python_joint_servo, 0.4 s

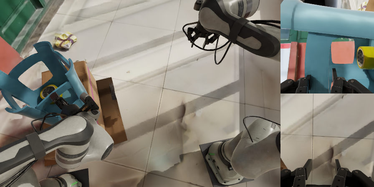R joints 39 -13 -27 -112 -5 101 35, 493 -371 514, 0 0 -100, -37 -93 0, 50. L joints -66 -33 -1 -158 77 83 -37, 359 313 531, 80 58 -12, -11 -6 -99, 39. Camera -1 -12 1166, 42 -5 -91, -19 -98 -4
right.servo_j([0.680, -0.222, -0.473, -1.960, -0.092, 1.762, 0.603])
right.gripper.move(0.050)
left.servo_j([-1.154, -0.568, -0.014, -2.754, 1.347, 1.453, -0.639])
left.gripper.move(0.039)

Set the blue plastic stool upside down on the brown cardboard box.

left.servo_j([-1.164, -0.461, -0.091, -2.771, 1.317, 1.379, -0.759])
left.gripper.move(0.000)
